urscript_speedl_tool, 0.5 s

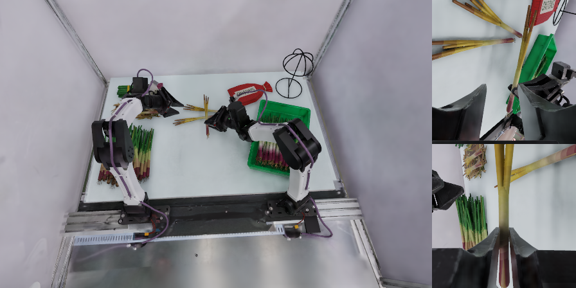R -43 869 556, -69 45 56, 53 84 -2, 12. L -180 833 612, 63 63 46, 56 -78 29, 42. Camera 963, -1 89 45, 100 1 0

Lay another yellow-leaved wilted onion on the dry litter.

speedl(in_tool([-0.013, -0.006, -0.001, 0.00, 0.00, -0.01]), a=5) # right
rq_move(225) # right
speedl(in_tool([-0.036, 0.028, 0.033, -0.17, -0.25, 0.11]), a=5) # left
rq_move(132) # left
